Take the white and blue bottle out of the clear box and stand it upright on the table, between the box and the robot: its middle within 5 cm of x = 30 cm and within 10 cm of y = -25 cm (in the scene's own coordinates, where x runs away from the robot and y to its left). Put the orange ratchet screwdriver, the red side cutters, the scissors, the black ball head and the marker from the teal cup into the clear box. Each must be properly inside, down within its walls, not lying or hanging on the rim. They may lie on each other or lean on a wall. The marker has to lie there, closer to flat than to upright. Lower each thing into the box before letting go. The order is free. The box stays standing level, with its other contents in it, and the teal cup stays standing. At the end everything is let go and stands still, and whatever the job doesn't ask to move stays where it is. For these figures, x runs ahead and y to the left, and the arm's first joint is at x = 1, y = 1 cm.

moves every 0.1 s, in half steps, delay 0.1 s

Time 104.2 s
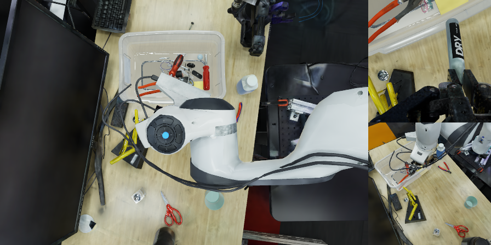C587 R492689266502598518591505459011e602582250

R409564661528484488490
R413598652526486486490
R419630636525486488490
R420650624524488490490
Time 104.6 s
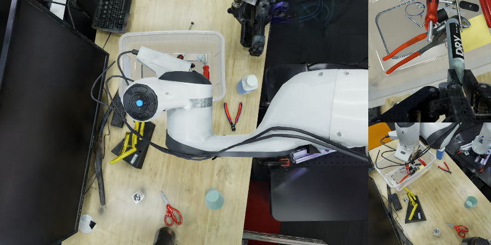C587 R484695287507596526594502466011e590589254

R424658615524488493490
R427658610523488494490
R432644599522486493490
R435632591521488495490
